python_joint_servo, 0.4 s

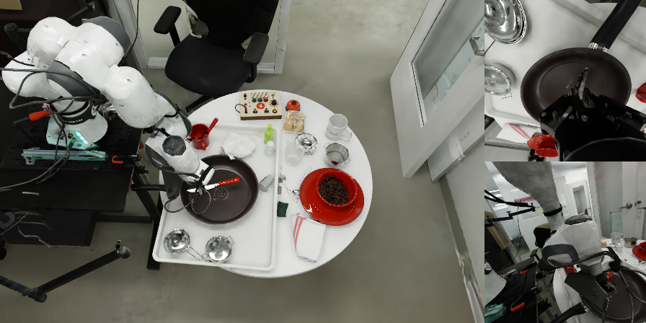R joints -38 45 11 -137 3 188 -50, 438 -185 80, 16 6 -99, -30 95 0, 16. Camera 593 -792 1284, 0 52 -85, 100 0 0
arm.servo_j([-0.667, 0.790, 0.194, -2.383, 0.047, 3.273, -0.877])
arm.gripper.move(0.016)

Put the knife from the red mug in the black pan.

arm.servo_j([-0.701, 0.969, 0.206, -2.243, -0.001, 3.318, -0.934])
arm.gripper.move(0.000)
